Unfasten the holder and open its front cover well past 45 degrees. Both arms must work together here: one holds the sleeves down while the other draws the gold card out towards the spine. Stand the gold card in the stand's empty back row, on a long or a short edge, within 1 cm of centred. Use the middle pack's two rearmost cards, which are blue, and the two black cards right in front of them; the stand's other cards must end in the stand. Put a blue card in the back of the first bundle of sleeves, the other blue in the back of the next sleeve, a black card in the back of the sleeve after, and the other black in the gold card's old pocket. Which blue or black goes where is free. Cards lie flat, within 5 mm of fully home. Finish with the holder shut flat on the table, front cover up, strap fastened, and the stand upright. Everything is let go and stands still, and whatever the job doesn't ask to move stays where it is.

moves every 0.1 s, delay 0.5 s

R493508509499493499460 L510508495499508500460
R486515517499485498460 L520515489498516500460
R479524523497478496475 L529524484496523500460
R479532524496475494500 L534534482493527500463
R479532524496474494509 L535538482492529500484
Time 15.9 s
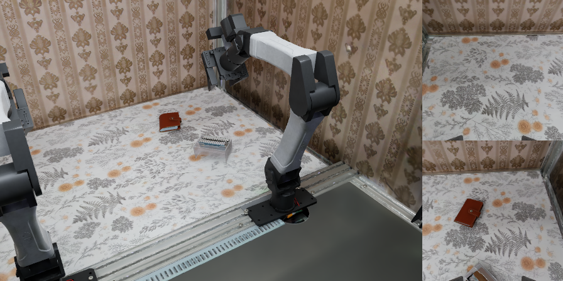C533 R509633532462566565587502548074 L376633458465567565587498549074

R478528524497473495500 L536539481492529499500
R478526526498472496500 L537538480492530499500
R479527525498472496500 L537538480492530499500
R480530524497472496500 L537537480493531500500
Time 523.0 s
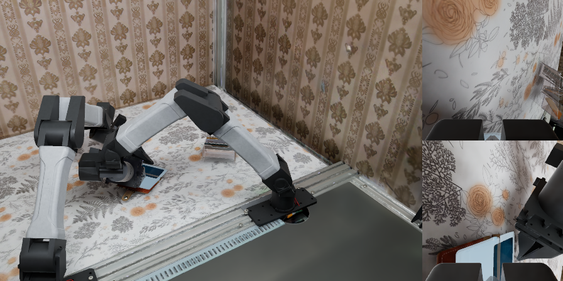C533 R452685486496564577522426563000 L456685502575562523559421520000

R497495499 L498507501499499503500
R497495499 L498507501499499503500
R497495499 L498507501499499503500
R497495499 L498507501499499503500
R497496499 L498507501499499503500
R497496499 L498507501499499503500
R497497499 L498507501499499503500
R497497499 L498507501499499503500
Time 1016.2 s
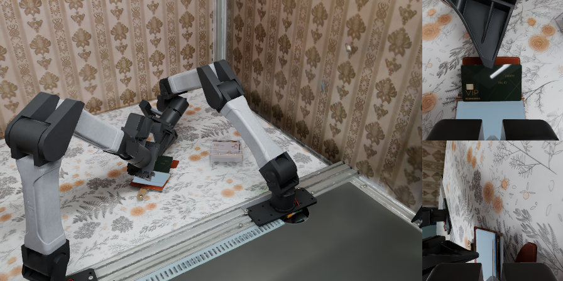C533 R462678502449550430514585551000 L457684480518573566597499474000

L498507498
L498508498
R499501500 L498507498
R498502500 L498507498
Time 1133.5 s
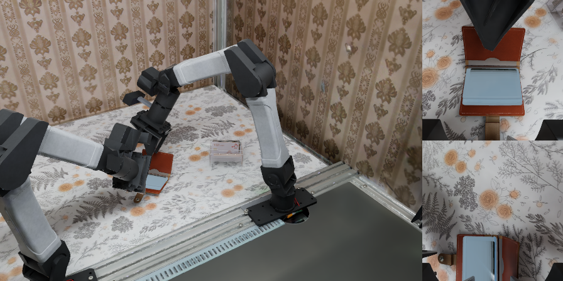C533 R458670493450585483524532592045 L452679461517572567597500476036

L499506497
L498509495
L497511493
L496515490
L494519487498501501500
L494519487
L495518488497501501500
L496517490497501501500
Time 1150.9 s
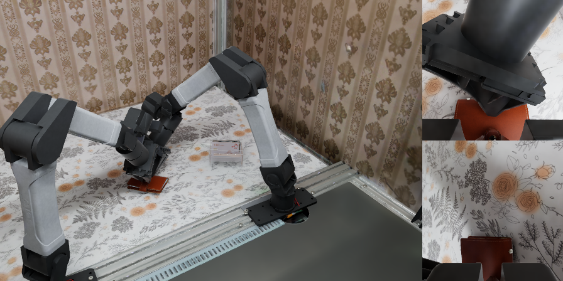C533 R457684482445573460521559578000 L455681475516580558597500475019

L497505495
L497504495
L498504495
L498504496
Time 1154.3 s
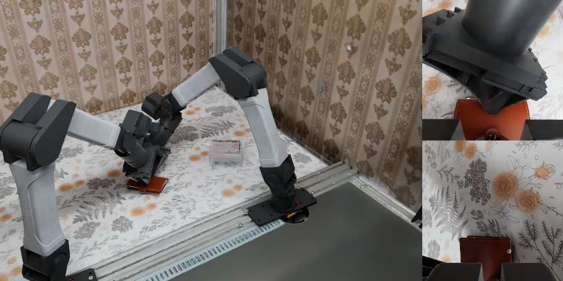C533 R457684482445573460522559578000 L455682474516579559597499475019

L499514496496500502500
L499514496496500501500
L499513497497500501500
L499513498497500501500
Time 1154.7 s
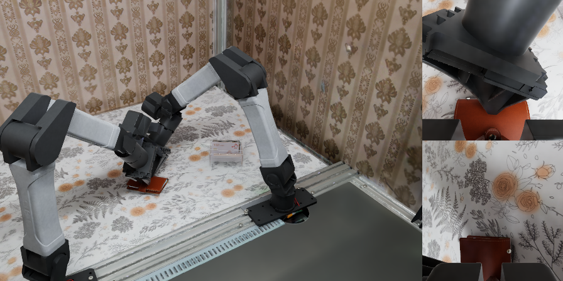C533 R457684482445573460521559578000 L455682474516579560597499475019

L499513497497500502500
L499513497497500502500
L499513497497500501500
L499513497497500501500
L499514496496500501500
L499512497496500502500
L499509498497500502500
L499507499497500501500
L500505499497500501500
L500503500
L500501500
L500499501
L501497502
L501496503
L502494504
L502492505
L502490506
L503490507
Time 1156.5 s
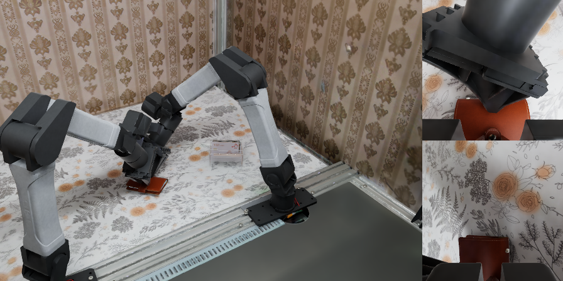C533 R457684482445573460521559578000 L455682473516580559597499475019

L504490508
L504490509
L504490509
L504490509
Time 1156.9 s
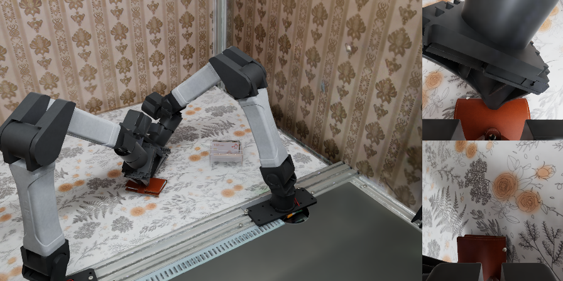C533 R457684482445573460521558578000 L454682472515581556597500475019

L504490509
L504490510503500499500
L504491511504500499500
L504491510504500498500
L504492510504500498500
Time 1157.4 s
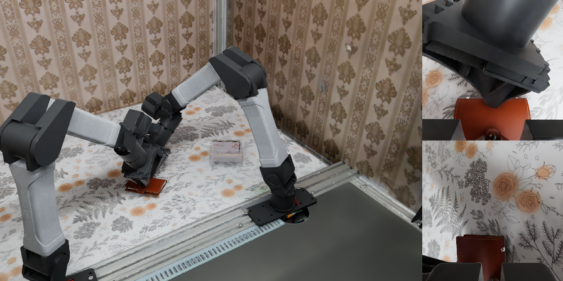C533 R457684482445573460521558578000 L454682472514582556597500475019

L504492509504500498500
L505492509504500499500
L504492509503500499500
L504492509503500498500
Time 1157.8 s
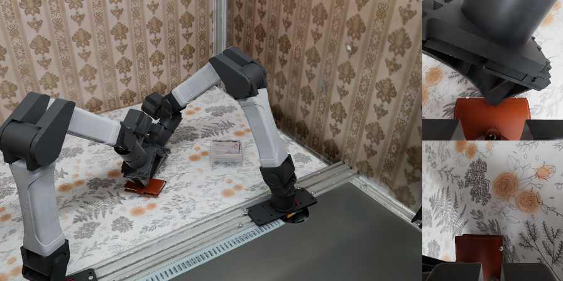C533 R457684482445573460521558578000 L454682471514583554597500475019

L504492508504500498500
L504493508504500498500
L503493508503500499500
L503493507503500499500
L503493507503500498500
L503493507503500498500
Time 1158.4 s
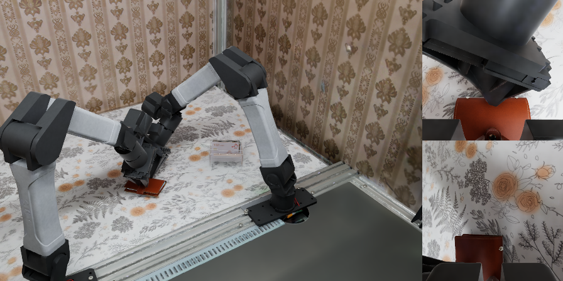C533 R457684482445573460521558578000 L454682471514583554597500475019

L503494507503500499500
L503494506503500499500
L503494506
L503494505
L502495505
L502495504
L502495504
L502496504
L502496504
L502496503
L501496503
L502496503
L502496503
L502496503
L502496503
L502496503
R500497501 L502496503
R500494502 L502496503
R500491503 L502497503
R500489503 L500501499
R500486505 L497507493
R499483508 L496511491497500501500
R498482511501500504500 L495513488496500502500
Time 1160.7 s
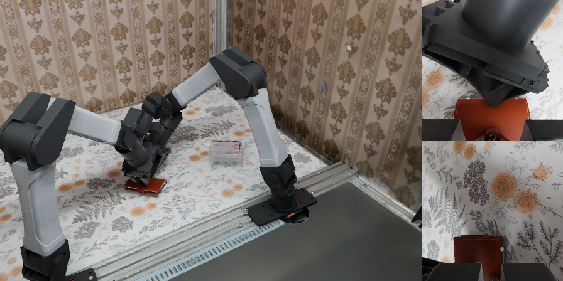C533 R457684482445574461522558578000 L455681473514582556597500475019

R496481513501500505500 L494516486495500502500
R497481511501500504500 L493517484494500503500
R496480511501500505500 L492518482493500503523
R496481511501500505500 L492519482493500503523
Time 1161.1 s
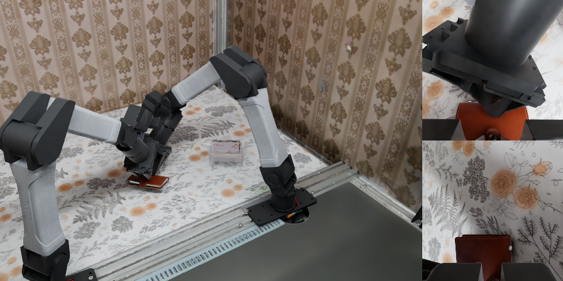C533 R458683482447575460523558578000 L456679476516579560597499475019

R497480511501500505500 L492519482493500503513
R496481510501500505500 L491519481493500503500
R495483507501500505500 L491520480492500504500
R495484506501500505500 L491519481493500503500
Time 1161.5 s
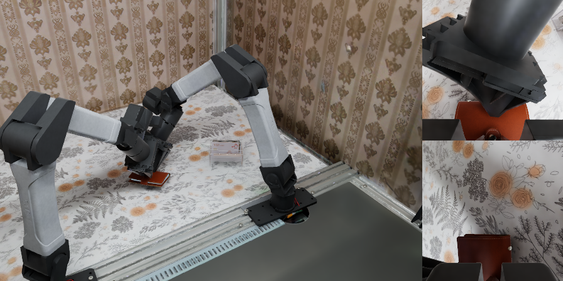C533 R459681484448575460524558578000 L457678477517577561597499475024

R495485505500500505500 L493516484494500503500
R495485505500500505500 L495510490496500502500
R495485505500500505500 L498504495
R495486503500500504500 L499502498
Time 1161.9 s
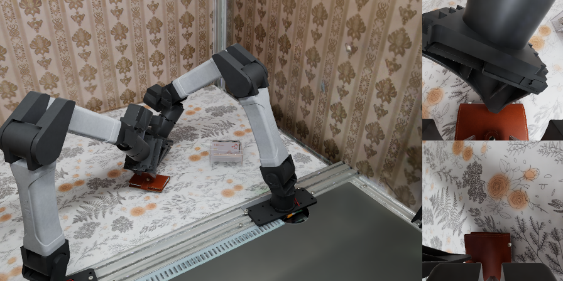C533 R459679486448575460524558578000 L457679477517577561597499475042

R497489501500499503500 L499502498
R497491499
R498493500
R499496500
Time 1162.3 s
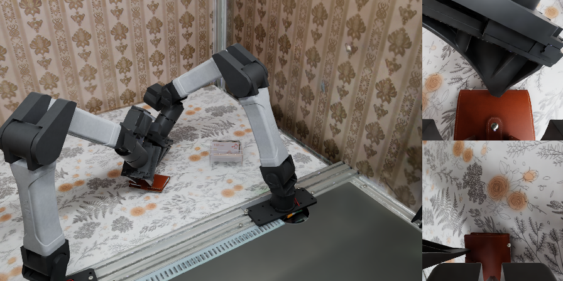C533 R459678487447575461524558578000 L455682473515581557597500475042

hold
hold
hold
hold
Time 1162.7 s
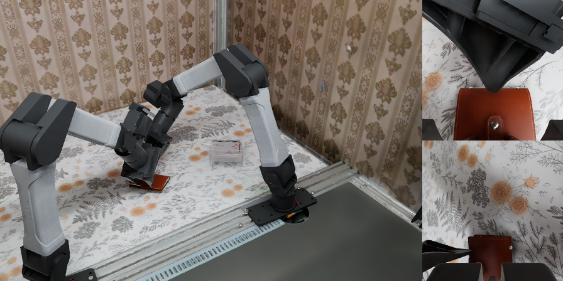C533 R458676487445574460522558578000 L455683473515581557597500475042

R507489502504499499514 L500496499500500500517
R514478503507498498514 L500492498500500500517
R518471508512498498507 L500487499501500499508
R518470513516498499500 L502481501
R525479516519497497500 L502475501504500498500
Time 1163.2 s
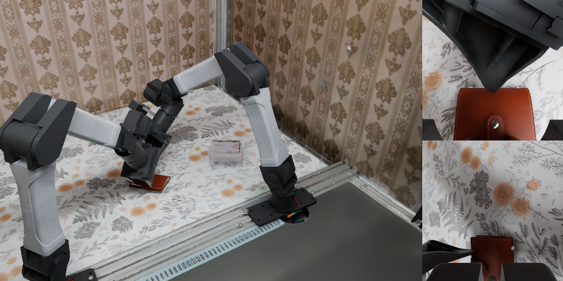C533 R458675487445573460521558578000 L455683473515581557597500475042

R532488517521496494500 L502470502505500498500
R538496518523496493500 L502465499506500497514
R543501518524495491500 L503463495506500497514
R549506516523495489500 L502460491507500497505
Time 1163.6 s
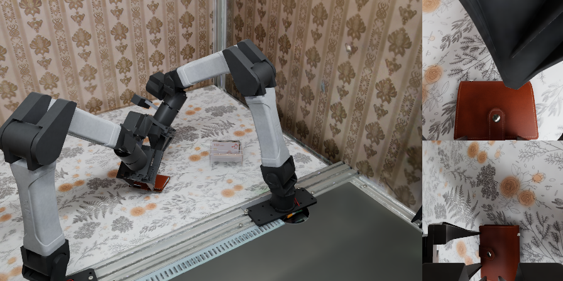C533 R463667486447576462520555581014 L453684470513583554597501475060

R551509515522495488500 L501460487506500497500
R552509516522496487500 L498463484506500497500
R552508515522496487500 L496466482505499498500
R550508515522496487500 L496468481504499498500
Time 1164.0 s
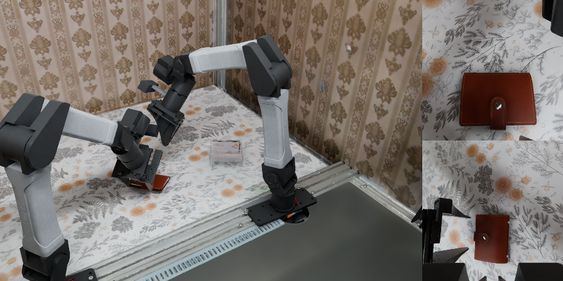C533 R471658490448582476517537591014 L452680467513585552597501475072

R549510515522495487500 L496469481504499499500
R544514513517496488500 L495469481504498499500
R540518512513497489500 L495468481505498499500
R534521512510498490500 L497475491505498498500
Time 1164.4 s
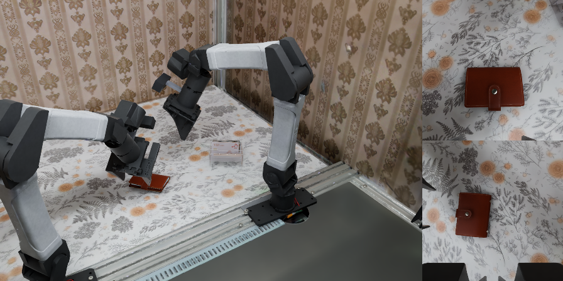C533 R484656494454588494514514598014 L451670461515583554596500474074

R530523510509498491500 L499481500506498498500
R521520507506499492500 L500488504505498499500
R520519505505499493500 L500489504504498499500
R519518505505499494500 L500489504504498499500
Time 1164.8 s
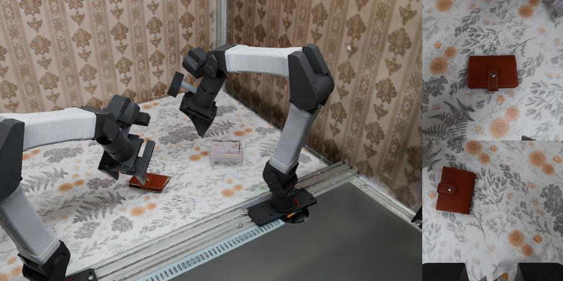C533 R497654497458590510509493599014 L450663452515584552596500473074

R520519504505500493500 L500489504504499499500
R515516503503500494500 L500489504504499499500
R514516503502500494500 L501491503503499499500
R514517503502500494500 L501493503
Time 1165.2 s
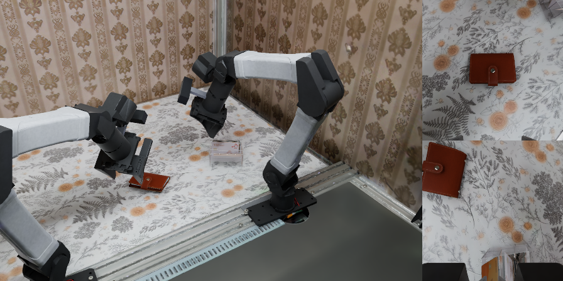C533 R503657499461591517507484598014 L449660450515583554596500473074

R515517502502500494500 L502495503
R515517502502500494500 L502495503
R516517502503501495500 L501496502
R513516502502501495500 L501498501
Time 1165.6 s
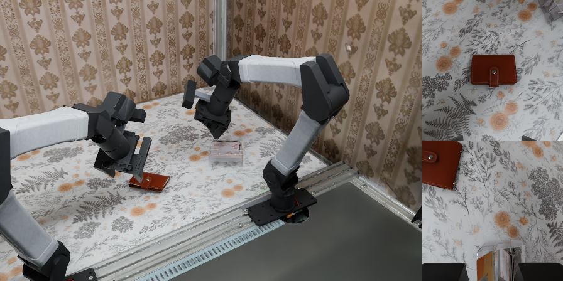C533 R507659500462590522505479598014 L449659450515582555597500475074

R511515501500501495500
R508514501500501495500
R508514500499501495500
R508514499499501495500
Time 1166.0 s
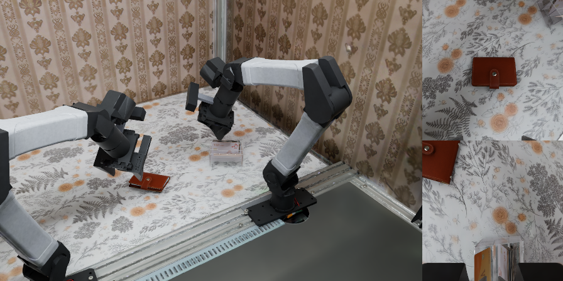C533 R509660501463590524504476597014 L449658451515581556597500475074

R507514499499501495500
R506511499499501496500
R503507500499501497500
R501505500
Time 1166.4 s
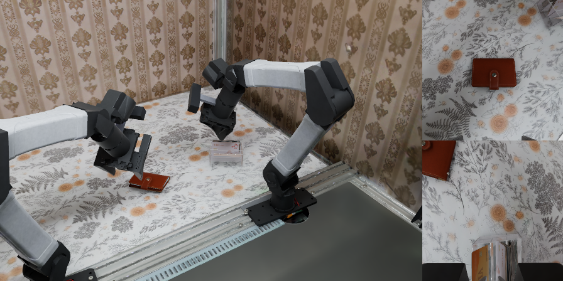C533 R510660502463589526504474596014 L449658451515581557597500475074

R501504500
R500503500
hold
hold
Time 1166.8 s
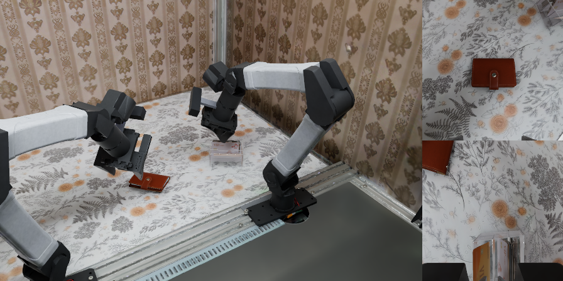C533 R512663501466590526504474596014 L449658451515581557597500475074

hold
hold
R504502500
R508505501
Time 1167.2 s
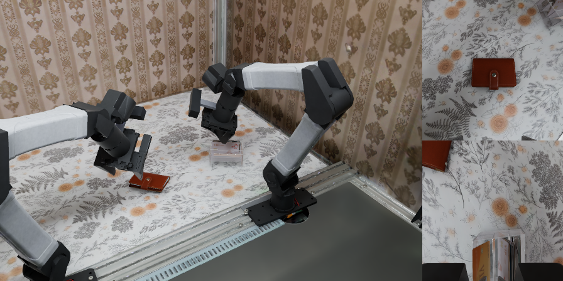C533 R512664501467591526504474597014 L449658451515581557597500475074

R512507501
R511505501
R510503501501498502500
R509502501502497503500
R508502500501497503500
R506502499501497503500
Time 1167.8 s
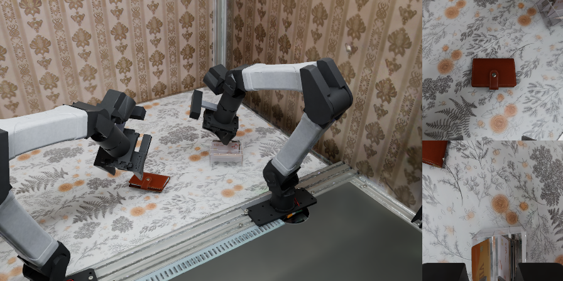C533 R514666502469592525505475597014 L449658451515581557597500475074

R503502500501497503500
R501503500500497503500
R499502501500497503500
R497502501500497503500
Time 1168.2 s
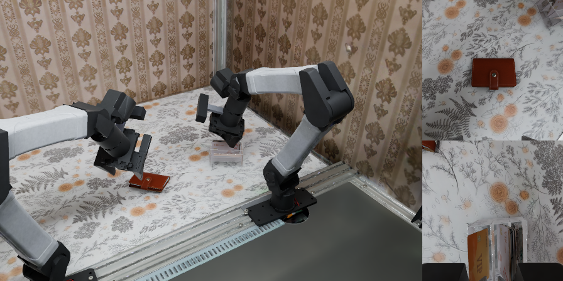C533 R519668503471592526506474597014 L449658451515581557597500475074

R496503500500498503500
R497505500500498502500
R498505499
R498505499
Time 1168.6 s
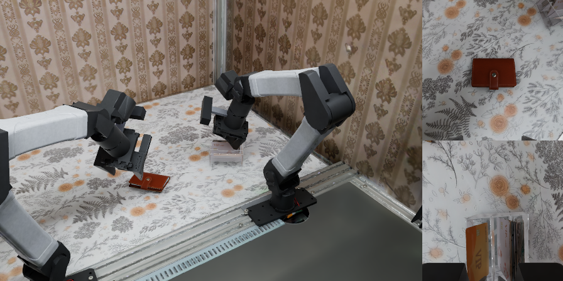C533 R521670503471592526505474596014 L449658451515581557597500475074

R498505499
R498506500
R498506499
R498506499
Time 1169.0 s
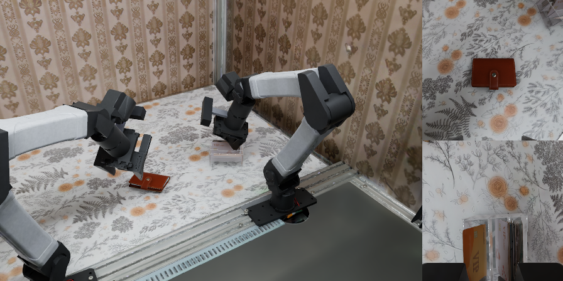C533 R521671504469591527505473596014 L449658451515581557597500475074

R498504499
R498502498
R498501498
R498500498498498502500
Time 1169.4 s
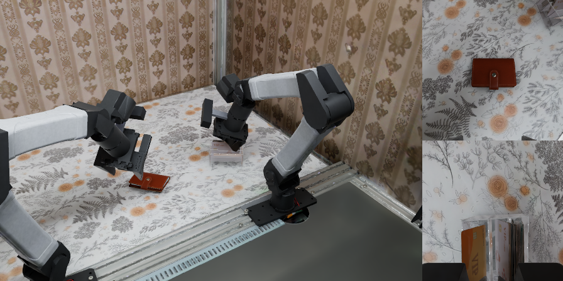C533 R521673505469591528505473596014 L449658451515581557597500475074

R498500498
R497500498
R497500498
R498500499
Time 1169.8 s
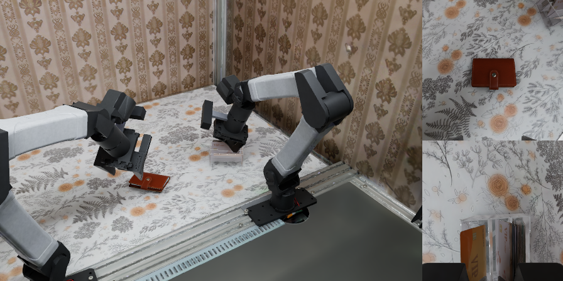C533 R521674505469591527505473596014 L449658451515581557597500475074

hold
hold
hold
hold
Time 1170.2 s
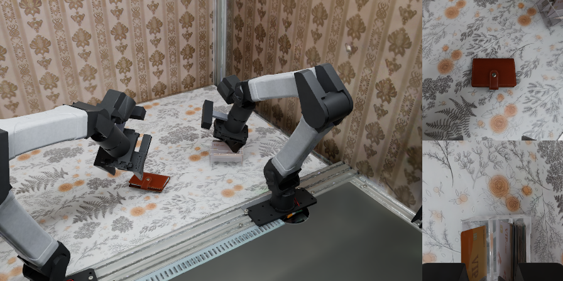C533 R521674505468591526504474596014 L449658451515581557597500475074

R501499500501501500495
R500499500501501500495
R500499500501501500495
R500499500501501500495
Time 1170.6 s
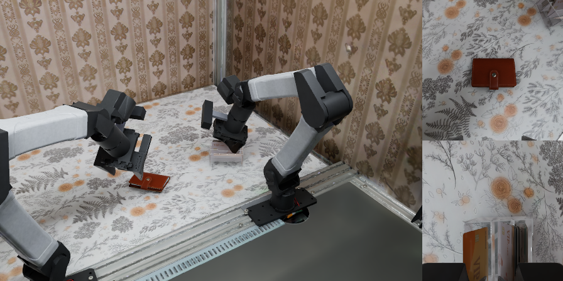C533 R521675505467591525503474597014 L449658451515581557597500475074

hold
hold
hold
hold
R500499500500500500506
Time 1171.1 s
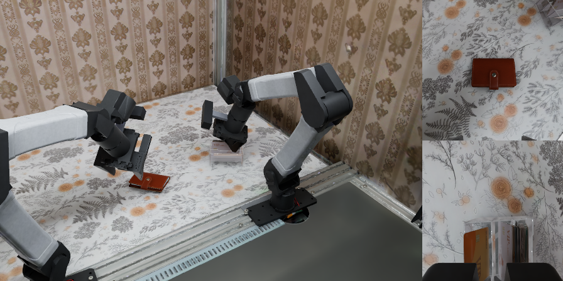C533 R521675505467591525503475597003 L449658451515581557597500475074

hold
hold
hold
R497499502500501500500
R495499504500503500500
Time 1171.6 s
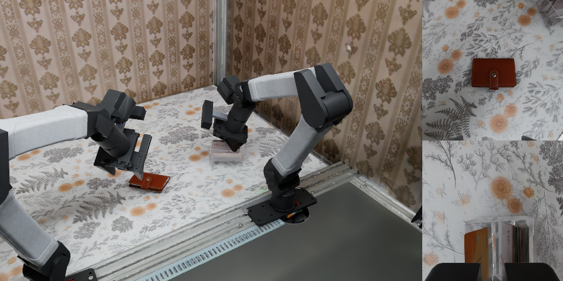C533 R521675505467591525504475597001 L449658451515581557597500475074

R492499505500505500500
R489499507501505500500
R488498508500505500500
R487498509500505500500
R486498509500505501500
R485498509500505501500
R485498509500505501500
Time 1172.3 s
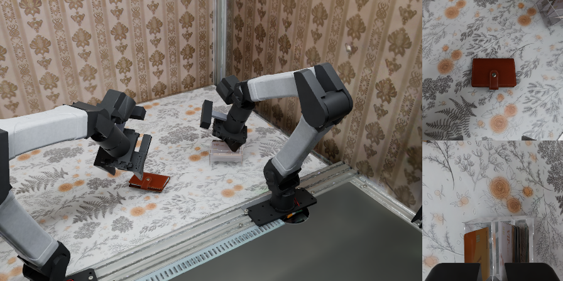C533 R520675505468591526506474596001 L449658451515581557597500475074

R485497509500505501500
R485497509500505501500
R485497509500505501500
R484497510500505501500
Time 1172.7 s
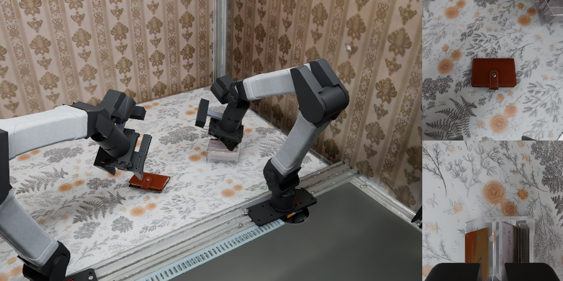C533 R518675506470591528511474596001 L449658451515581557597500475074

R484497510501505501500
R486497509501504501500
R487497508501503501500
R486497509501503501500
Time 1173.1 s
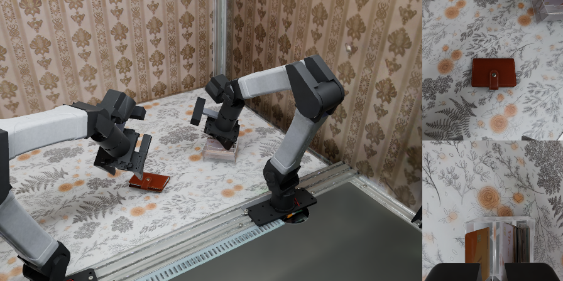C533 R515675507472591529516475595001 L449658451515581557597500475074

R487497509501503501500
R489497508
R491497506
R491497506
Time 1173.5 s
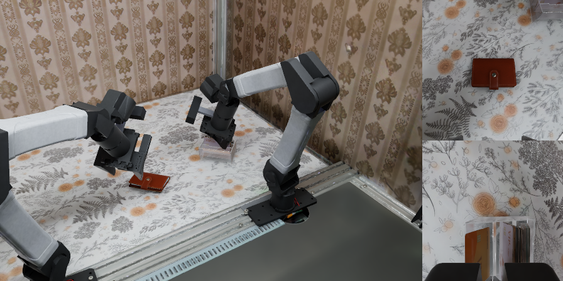C533 R513675508474592530521475594001 L449658451515581557597500475074

R491497506
R493497505
R496497504
R497498502
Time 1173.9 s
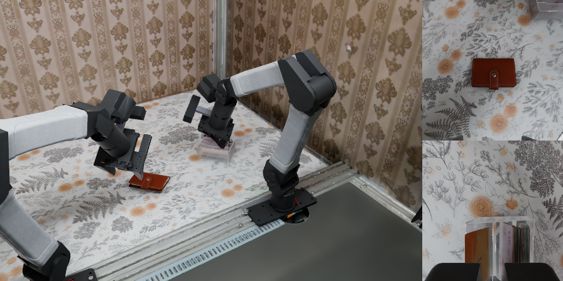C533 R511675509475592531524475594001 L449658451515581557597500475074

R498498502
R499499501
hold
hold
